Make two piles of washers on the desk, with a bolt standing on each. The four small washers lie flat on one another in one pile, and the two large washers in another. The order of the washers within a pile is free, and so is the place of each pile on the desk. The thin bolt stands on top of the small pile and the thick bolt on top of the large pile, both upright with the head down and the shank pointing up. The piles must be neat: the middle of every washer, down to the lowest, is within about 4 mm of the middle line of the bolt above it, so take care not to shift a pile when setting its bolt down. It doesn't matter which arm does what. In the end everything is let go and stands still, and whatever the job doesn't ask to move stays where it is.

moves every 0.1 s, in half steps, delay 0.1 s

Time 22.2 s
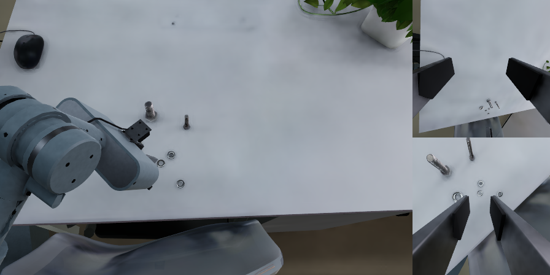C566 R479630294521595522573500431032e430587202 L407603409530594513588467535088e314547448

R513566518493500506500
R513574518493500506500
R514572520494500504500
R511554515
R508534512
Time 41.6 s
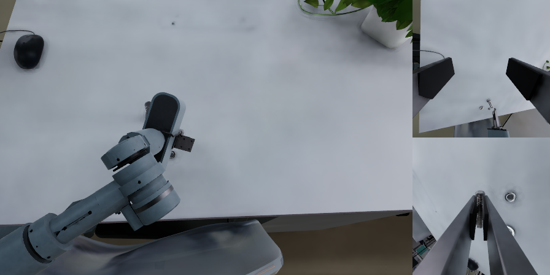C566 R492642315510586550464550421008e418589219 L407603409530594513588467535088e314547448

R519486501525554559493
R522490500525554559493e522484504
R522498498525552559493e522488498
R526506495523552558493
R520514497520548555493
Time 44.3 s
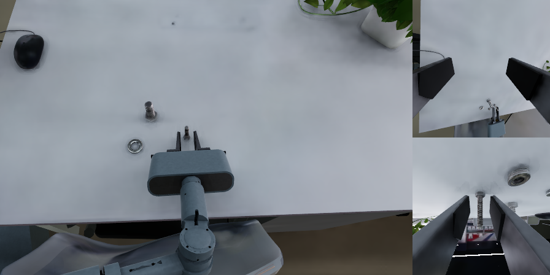C566 R498651316493562578400500491031e425584222 L407603409530594513588467535088e314547448

Re505502491
hold
hold
hold
hold
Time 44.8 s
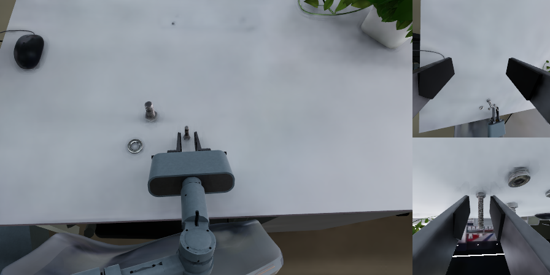C566 R499651315493562578400500491031e425583221 L407603409530594513588467535088e314547448

R500490494499496497500
R499480485498492495500
R500476483493472480500
R498478482488452465500
R502476484487442456500
R500478483484436453500
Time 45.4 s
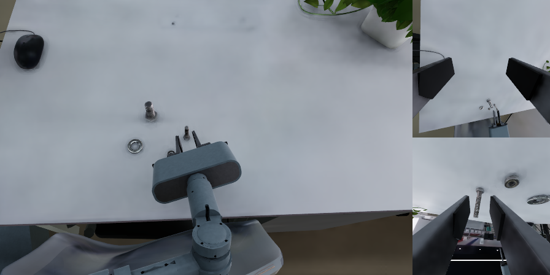C566 R498646312486569571408518465031e430580220 L407603409530594513588467535088e314547448

R499478485482436452500
R499478487484436453500
R497482486484434453500
R499482487484434453500
R495482490484436453500
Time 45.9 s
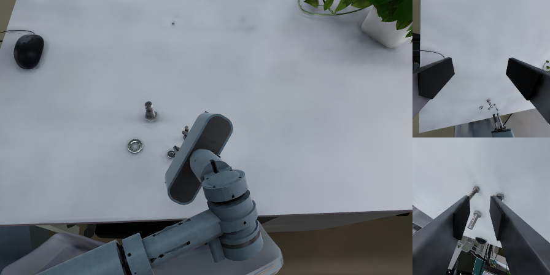C566 R497641308483586549460540417031e437572220 L407603409530594513588467535088e314547448

R490482492484436453500
R488486498482434452500
R486488503482434452500
R486488514484436453500
R488490519484436453500
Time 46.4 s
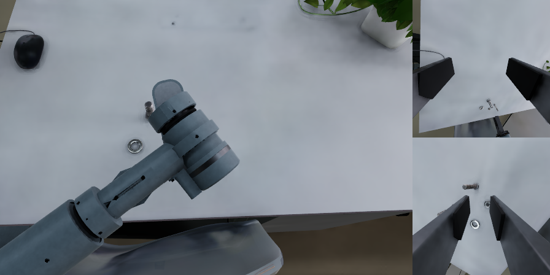C566 R494637307501596529533527409031e437573219 L407603409530594513588467535088e314547448

R491494522486442458500
R493498525488448463500
R500510523492468477500
R505522521497488490500
R505518515
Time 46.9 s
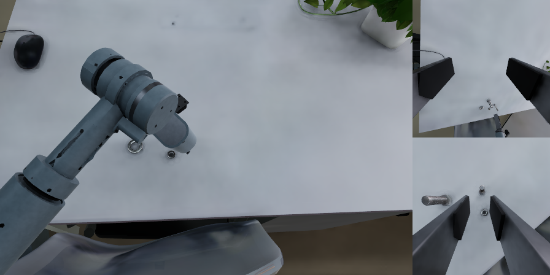C566 R493638313520595523572501431031e436574218 L407603409530594513588467535088e314547448

R502512507
R501506503
hold
hold
hold
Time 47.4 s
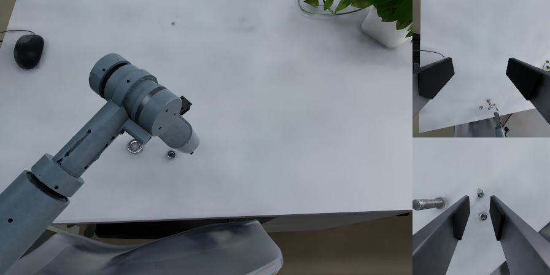C566 R494640313521595523573501431031e436573220 L407603409530594513588467535088e314547448

R504514506
R513526511
R514530514
R513530516
R511526515
R508522512
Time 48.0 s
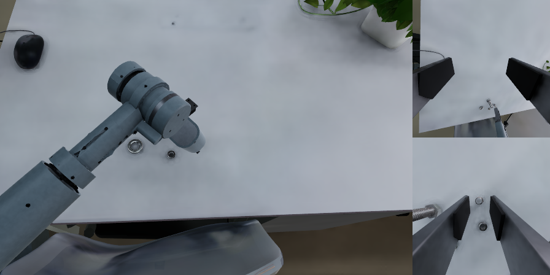C566 R498647317521595523573500431031e435571224 L407603409530594513588467535088e314547448

R505514508
R502508505
R501502503500500500469
R500500500500500500469
R500500500500500500486
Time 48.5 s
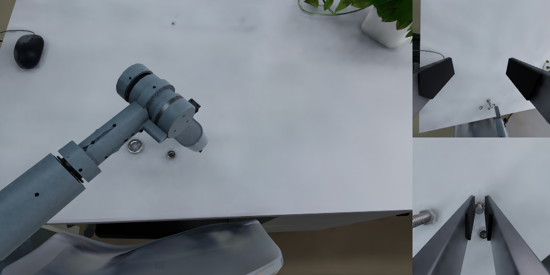C566 R499650318521595523573500431011e435569227 L407603409530594513588467535088e314547448

R500500500500500500492
R500500500500500500492
R500500500500500500492
R496486499
R495470496
R474462468
R449460442
